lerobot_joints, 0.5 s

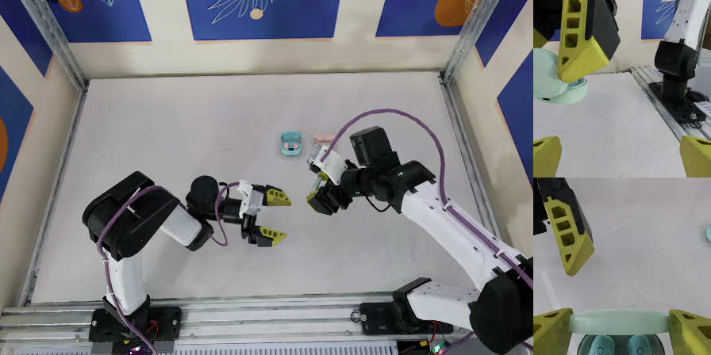R joints 26 68 53 -37 -25 -26, 252 -110 172, 31 62 -72, 88 -48 -3, 60. L joints -38 109 30 80 63 0, 193 -36 138, -19 -98 0, -98 19 1, 73. Camera -179 -1 959, 51 0 -86, -2 -100 -2
{"right_j1.pos": 25.5, "right_j2.pos": 68.2, "right_j3.pos": 52.8, "right_j4.pos": -37.2, "right_j5.pos": -25.2, "right_j6.pos": -26.4, "right_grip.pos": 64, "left_j1.pos": -37.7, "left_j2.pos": 109.0, "left_j3.pos": 29.9, "left_j4.pos": 79.5, "left_j5.pos": 63.0, "left_j6.pos": -0.2, "left_grip.pos": 78}

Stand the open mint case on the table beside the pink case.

{"right_j1.pos": 18.1, "right_j2.pos": 75.1, "right_j3.pos": 50.9, "right_j4.pos": -26.2, "right_j5.pos": -18.2, "right_j6.pos": -17.9, "right_grip.pos": 59, "left_j1.pos": -37.7, "left_j2.pos": 109.0, "left_j3.pos": 29.9, "left_j4.pos": 79.5, "left_j5.pos": 63.0, "left_j6.pos": -0.2, "left_grip.pos": 79}
